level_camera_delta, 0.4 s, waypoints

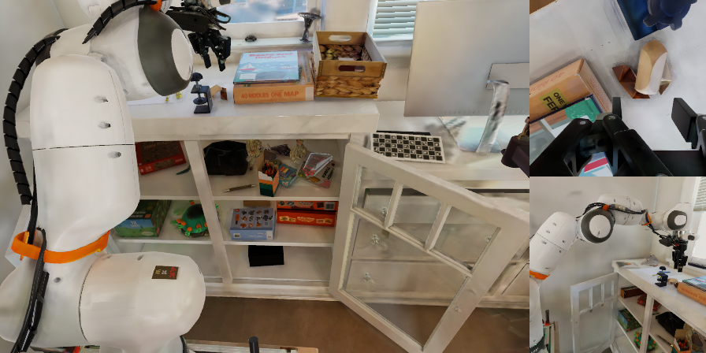R -177 354 961, 2 99 11, -86 -3 51, 51. Camera 853, -4 64 76, 100 7 0

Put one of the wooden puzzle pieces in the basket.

R475510504496504498501
